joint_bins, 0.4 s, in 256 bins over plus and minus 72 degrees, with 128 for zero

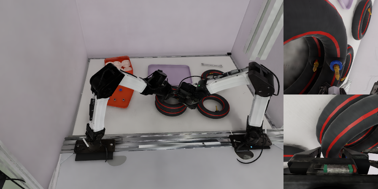R joints 65 100 62 -31 32 93, 236 -98 71, 59 5 -81, 42 84 35, 43. L joints -55 106 63 8 8 -88, 271 -33 110, 34 -74 -58, 29 -50 81, 11. Camera -560 187 939, 71 -3 -71, -4 -100 0

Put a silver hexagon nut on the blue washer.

128 128 128 128 128 128 91 127 131 130 128 128 129 0
